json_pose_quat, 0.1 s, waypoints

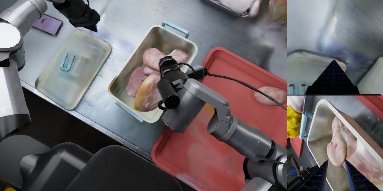R 423 58 182, 51 35 -79, -60 -51 -62, 46. L 478 400 54, 17 -22 -96, 45 -85 28, 0. Camera 176 -3 914, 17 10 -98, 49 -87 0
{"right": {"position": [0.423, 0.058, 0.182], "rotation": [0.283, -0.855, 0.404, -0.163], "gripper": 0.046}, "left": {"position": [0.478, 0.400, 0.054], "rotation": [0.131, 0.960, 0.242, 0.057], "gripper": 0.000}}

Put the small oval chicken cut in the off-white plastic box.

{"right": {"position": [0.414, 0.043, 0.204], "rotation": [0.283, -0.854, 0.403, -0.168]}, "left": {"position": [0.479, 0.399, 0.055], "rotation": [0.129, 0.960, 0.243, 0.061]}}
